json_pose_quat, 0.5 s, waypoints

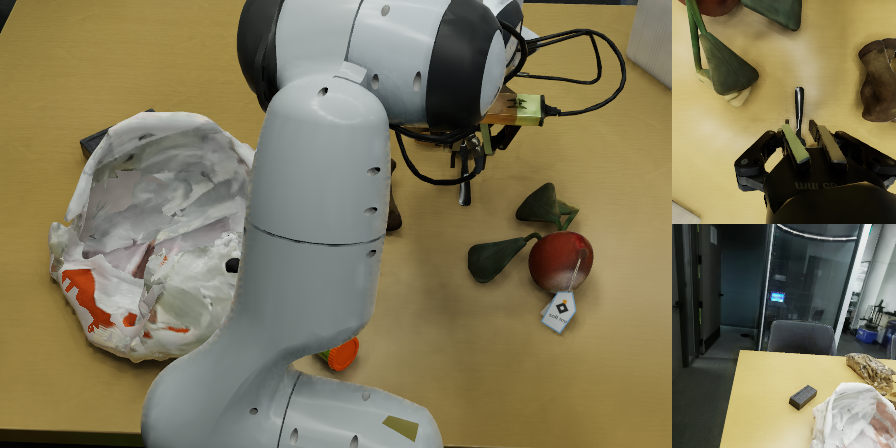R 616 -175 32, -3 0 -100, 0 100 0, 39. Camera -393 -77 967, 68 7 -73, 9 -100 0
{"arm": {"position": [0.616, -0.175, 0.032], "rotation": [0.014, -0.001, -1.000, 0.000], "gripper": 0.039}}

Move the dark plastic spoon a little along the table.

{"arm": {"position": [0.616, -0.173, 0.015], "rotation": [0.002, 0.000, -1.000, 0.001]}}
